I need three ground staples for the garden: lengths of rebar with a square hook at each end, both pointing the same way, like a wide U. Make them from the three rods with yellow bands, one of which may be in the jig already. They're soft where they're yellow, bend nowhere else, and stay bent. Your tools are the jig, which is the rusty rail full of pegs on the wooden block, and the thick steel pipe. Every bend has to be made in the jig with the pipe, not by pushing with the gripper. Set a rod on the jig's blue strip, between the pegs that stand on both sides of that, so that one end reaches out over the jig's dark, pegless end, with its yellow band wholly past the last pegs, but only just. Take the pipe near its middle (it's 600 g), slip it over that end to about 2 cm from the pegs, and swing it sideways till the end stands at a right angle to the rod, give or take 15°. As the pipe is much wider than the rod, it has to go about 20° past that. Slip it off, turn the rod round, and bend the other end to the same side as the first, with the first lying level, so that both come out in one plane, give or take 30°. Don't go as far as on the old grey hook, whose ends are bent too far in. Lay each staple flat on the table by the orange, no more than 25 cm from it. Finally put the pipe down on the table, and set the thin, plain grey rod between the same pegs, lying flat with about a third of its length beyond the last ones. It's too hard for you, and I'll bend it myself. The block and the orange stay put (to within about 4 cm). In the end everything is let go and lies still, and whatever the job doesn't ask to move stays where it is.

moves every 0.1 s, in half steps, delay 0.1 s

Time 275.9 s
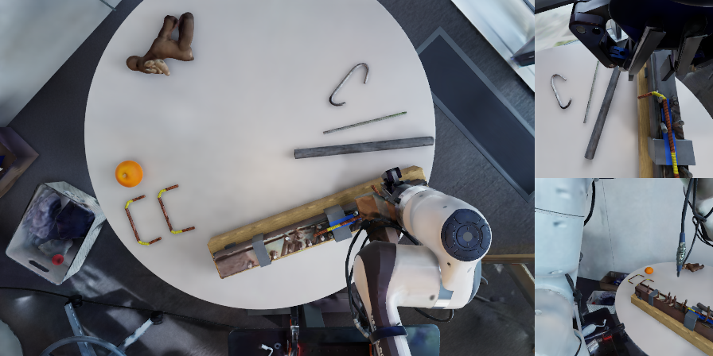C598 R565718214499600499465500594045e559600106

hold
R501502504
R501502504
R501502504
R501502504
R501502504
R501502504
R484508488500500500477
R469516474500498500477
R451524454502498499481
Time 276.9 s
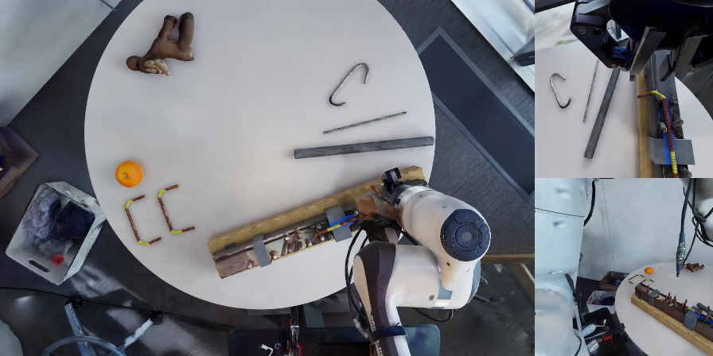C598 R563719213499600498464501593031e558599106

R439526441504498499491
R432526432
R448514442
R448514442505502496500
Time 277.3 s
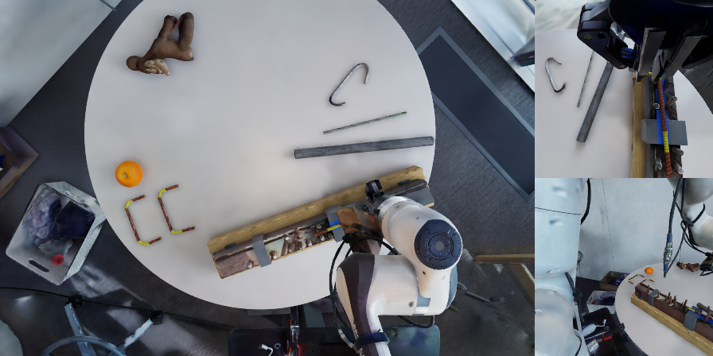C598 R554724205498600497462502592022e557598104

R447516440505500496500
R441522434
R453516445505500496500
R455522446505502496500
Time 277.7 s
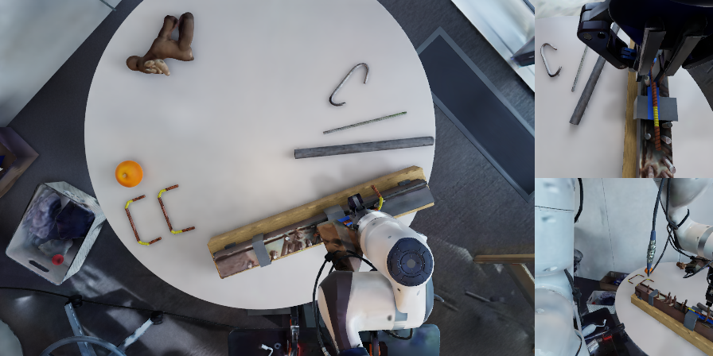C598 R545729196498600497460502592022e554596100

R461522453505502496500
R462526457505502496500
R468522463507502496500
R479522477507502496500
